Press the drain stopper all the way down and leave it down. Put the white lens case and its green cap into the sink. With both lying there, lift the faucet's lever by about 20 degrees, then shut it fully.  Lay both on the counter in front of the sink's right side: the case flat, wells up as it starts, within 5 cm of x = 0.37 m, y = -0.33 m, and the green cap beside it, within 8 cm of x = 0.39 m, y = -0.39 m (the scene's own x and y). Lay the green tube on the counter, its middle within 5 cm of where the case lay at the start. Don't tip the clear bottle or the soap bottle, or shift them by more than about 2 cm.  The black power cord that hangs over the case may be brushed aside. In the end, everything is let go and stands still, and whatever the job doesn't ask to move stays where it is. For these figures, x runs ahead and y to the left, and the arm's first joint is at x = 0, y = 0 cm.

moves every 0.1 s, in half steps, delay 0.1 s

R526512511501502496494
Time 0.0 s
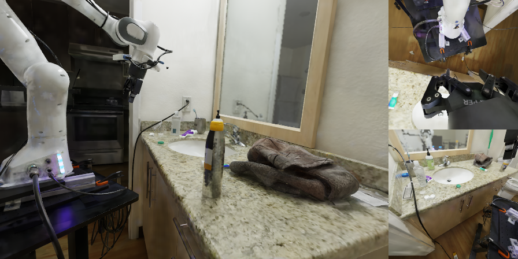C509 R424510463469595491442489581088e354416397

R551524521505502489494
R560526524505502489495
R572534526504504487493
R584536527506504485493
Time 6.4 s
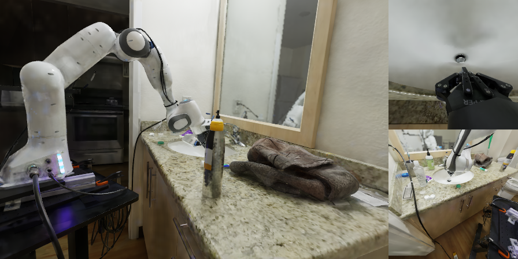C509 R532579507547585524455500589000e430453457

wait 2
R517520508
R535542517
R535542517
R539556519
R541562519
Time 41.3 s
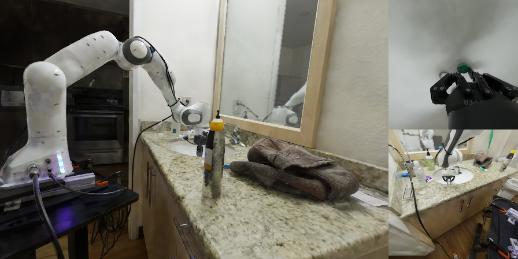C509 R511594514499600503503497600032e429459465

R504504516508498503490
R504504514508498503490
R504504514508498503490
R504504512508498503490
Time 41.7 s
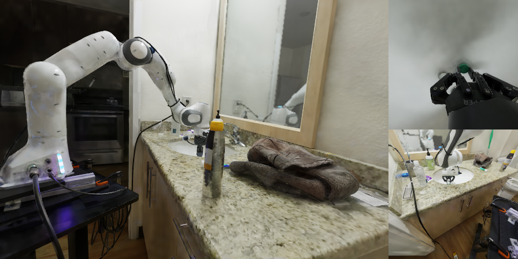C509 R511594515498600505503496600032e430460465

R503502508
R503502504
hold
hold
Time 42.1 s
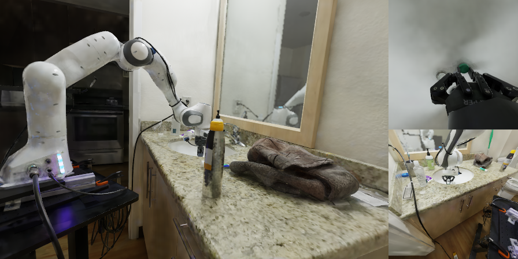C509 R512595516497600507502493600032e431460464

hold
hold
hold
hold
R500500498498500498518
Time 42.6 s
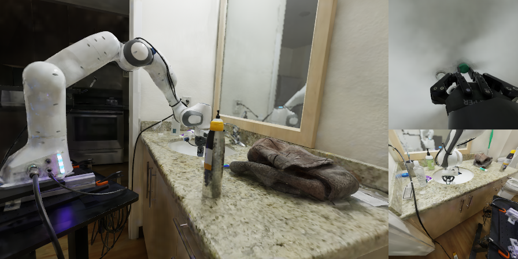C509 R512595516497600508502493600032e431460464

R500498498498500498518
R498498498498500498518
R498496498498500498512
R489464495499496492500
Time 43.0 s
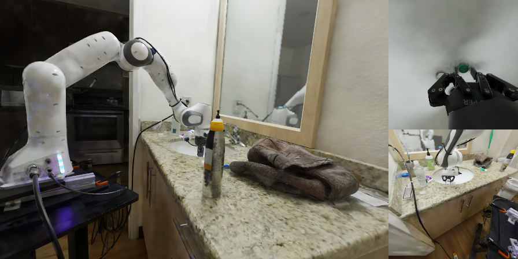C509 R512595517498600508502492600050e430459464

R482434490498492486500
R473394478499488478500
R461360463498484474500
R458342445496482470480
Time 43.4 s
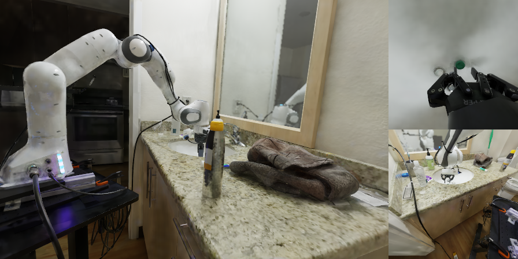C509 R513584518509599510496490599049e425451462

R456376446495486480480
R455378438495484480481
R467378434497482476470
R480368430496480470479
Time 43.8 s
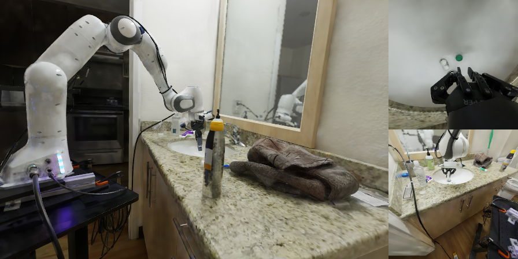C509 R512568514518598511489491599029e417439458

R498358440498478468472
R511354452498478468481
R532358469500478468491
R548368483500480470500
